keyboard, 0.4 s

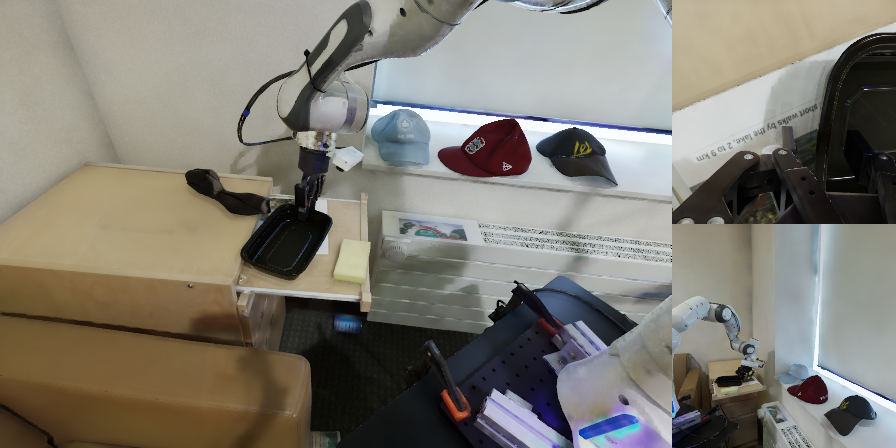R -40 508 653, -10 96 -26, -33 -27 -90, 40. Camera 506, 4 64 77, 100 -7 0

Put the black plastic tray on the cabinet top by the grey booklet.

> a1 f1 w1 x40
